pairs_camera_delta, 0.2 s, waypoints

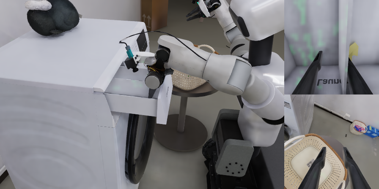R 230 -392 1200, -79 31 53, 5 -83 56, 27. L 26 -3 721, -20 79 57, 22 -53 82, 32. Camera 1190, 0 -83 -56

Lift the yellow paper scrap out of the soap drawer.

R: position x=+0 y=+0 z=+0 grip=+1 | L: position x=+0 y=+3 z=+2 rotation rx=-0.4 ry=+0.5 rz=-0.8
